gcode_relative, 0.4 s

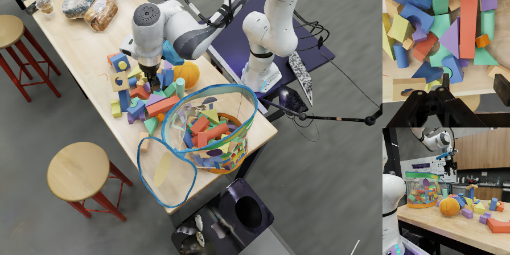R 559 -40 262, 3 -16 -99, 17 97 -15, 56. Camera 770 551 1073, -25 -38 -89, -83 55 0

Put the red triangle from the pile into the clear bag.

G91 G1 X2.6 Y-80.5 Z-77.6 A3.0 B-4.3 C-16.8 S55.5
